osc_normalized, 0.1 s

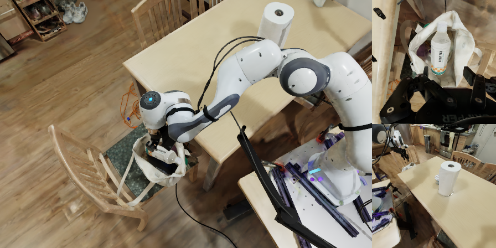R 431 561 46, 0 0 -100, -51 86 0, 74. Camera -8 666 1075, 40 -21 -89, -47 -88 0

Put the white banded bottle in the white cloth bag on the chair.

done
